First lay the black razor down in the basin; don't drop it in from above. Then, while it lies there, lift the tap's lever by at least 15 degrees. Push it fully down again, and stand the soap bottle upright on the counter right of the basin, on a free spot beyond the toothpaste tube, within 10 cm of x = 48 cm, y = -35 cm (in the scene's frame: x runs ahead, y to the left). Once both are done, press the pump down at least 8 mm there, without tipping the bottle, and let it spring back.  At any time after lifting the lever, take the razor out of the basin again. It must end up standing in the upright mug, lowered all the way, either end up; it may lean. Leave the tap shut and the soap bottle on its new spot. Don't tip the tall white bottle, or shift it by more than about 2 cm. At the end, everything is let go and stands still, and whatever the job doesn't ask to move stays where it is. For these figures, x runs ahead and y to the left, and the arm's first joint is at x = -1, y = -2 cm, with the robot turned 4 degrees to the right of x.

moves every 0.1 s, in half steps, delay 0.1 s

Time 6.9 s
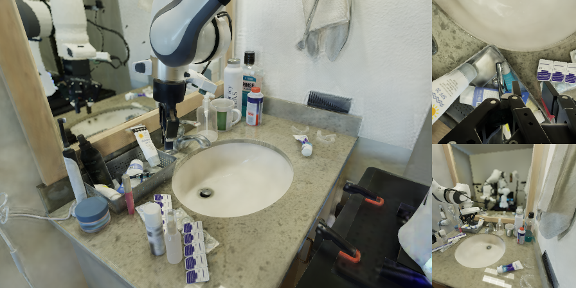C529 R466588411489599493534497406032e564463369

R442514520500488508500
R449510518500490508500
R455508515500492508500
R461506512500492508500
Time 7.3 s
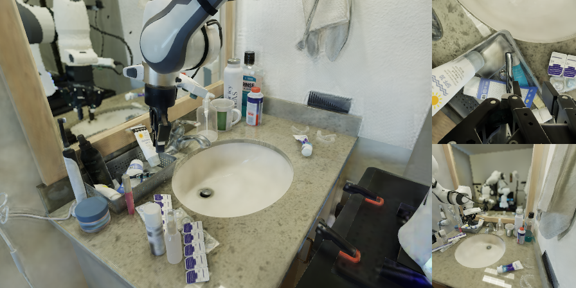C529 R460591412488599493538498408032e560467371

R463504512499492507500
R465504511499492507500
R466504512499494507500
R471502511500494506500
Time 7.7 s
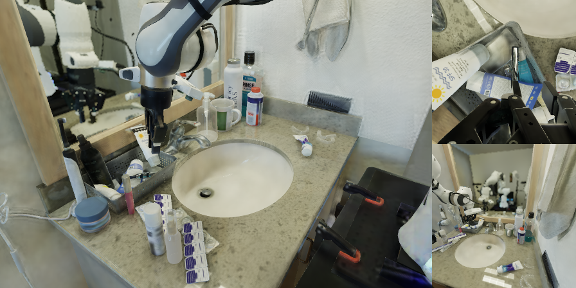C529 R456593413487599493541499409032e558470372

R476500508500496506500
R480498506500496506500
R483496506
R485494505
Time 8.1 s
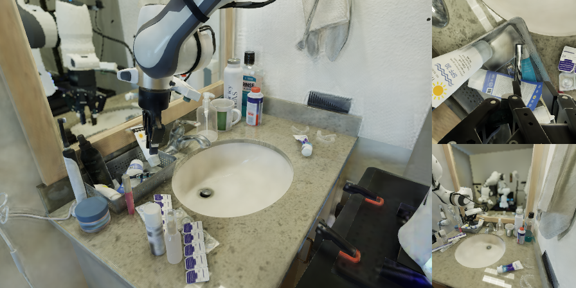C529 R455593414486599493542499409032e557471373

R486494506
R487496505
R492498503
R496500502
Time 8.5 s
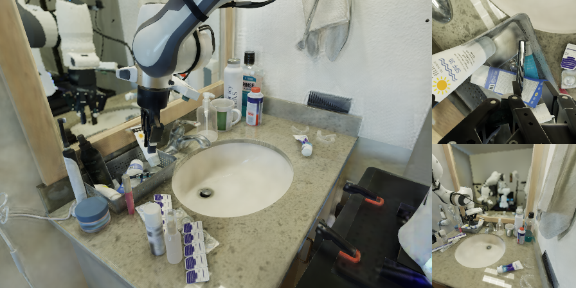C529 R454593414485599493543500410032e557471373

hold
hold
hold
hold
